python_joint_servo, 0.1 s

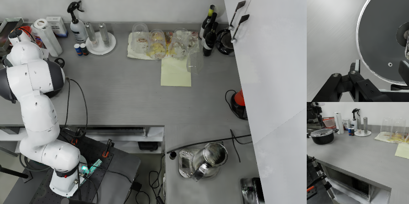R joints 3 22 42 -120 -22 132 81, 416 391 195, -1 -3 -100, 38 92 -3, 62. Camera -71 -490 1360, 42 16 -89, 36 -93 0
arm.servo_j([0.051, 0.379, 0.730, -2.098, -0.391, 2.311, 1.422])
arm.gripper.move(0.062)

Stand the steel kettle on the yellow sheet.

arm.servo_j([-0.076, 0.226, 0.780, -2.255, -0.288, 2.389, 1.275])
